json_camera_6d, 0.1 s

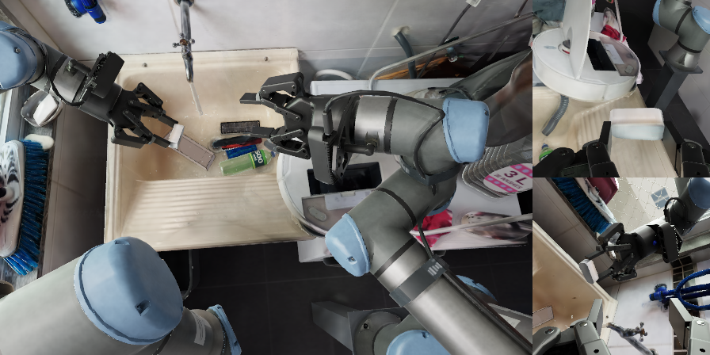R -23 -100 559, -89 -14 44, -22 -72 -66, 59. L -201 -91 715, 78 42 46, -18 86 -48, 47. Camera 980, 4 -27 -96
{"right": {"position": [-0.023, -0.100, 0.559], "rotation": [-0.409, 0.681, -0.607, -0.219, -0.719, -0.659], "gripper": 0.059}, "left": {"position": [-0.201, -0.091, 0.715], "rotation": [0.595, -0.295, -0.748, -0.179, 0.858, -0.481], "gripper": 0.047}}

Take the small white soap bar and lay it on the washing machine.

{"right": {"position": [-0.023, -0.100, 0.559], "rotation": [-0.410, 0.682, -0.606, -0.220, -0.719, -0.659], "gripper": 0.058}, "left": {"position": [-0.153, -0.093, 0.663], "rotation": [0.448, -0.471, -0.760, -0.126, 0.809, -0.575], "gripper": 0.007}}
